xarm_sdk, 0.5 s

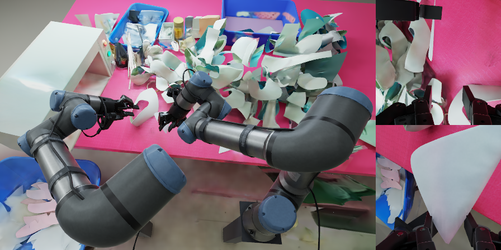R 345 127 159, -22 49 -84, 25 -81 -54, 41. L 395 266 217, 37 -64 -67, -33 58 -74, 40. Camera -140 3 1012, 51 2 -86, 6 -100 1
right.set_servo_cartesian([345.1, 127.1, 158.6, -147.4, 3.4, 19.2])
right.set_gripper_position(393)
left.set_servo_cartesian([395.2, 266.0, 217.4, -132.2, 0.1, -150.1])
left.set_gripper_position(389)

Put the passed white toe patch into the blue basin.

right.set_servo_cartesian([366.8, 190.7, 169.8, -138.2, 0.3, 30.1])
right.set_gripper_position(5)
left.set_servo_cartesian([395.2, 266.0, 217.5, -132.2, 0.0, -150.1])
